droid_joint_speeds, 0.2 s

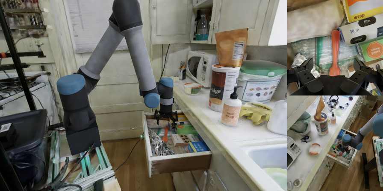R joints -205 -51 127 -166 -90 -74, 475 -74 -128, 0 1 -100, 76 -66 0, 85. Camera 11 -694 384, 42 83 -37, 88 -47 -4

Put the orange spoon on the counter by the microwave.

[0.00, 0.00, 0.00, 0.01, 0.00, 0.00, 0.05]
